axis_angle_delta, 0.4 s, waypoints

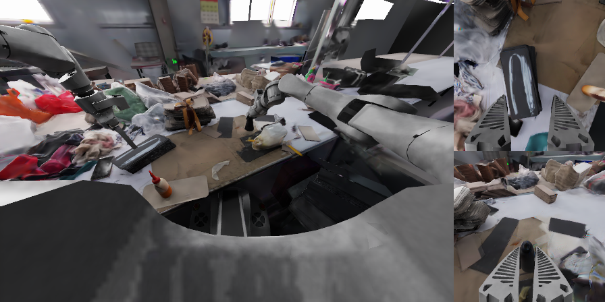R 544 -138 125, 68 12 -72, 17 -98 -1, 37. L 253 510 153, 8 -7 -99, -67 -74 0, 119. Base. Head 0 44. Camera -238 23 561, 72 0 -69, 0 -100 0

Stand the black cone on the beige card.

right position: 0.0 0.2 1.4; rotation: 0.54 -0.84 0.02 0.3; gripper: 3.1
left gripper: 12.0
base: 0.0 0.0 0.0
head: 0.0 -0.1
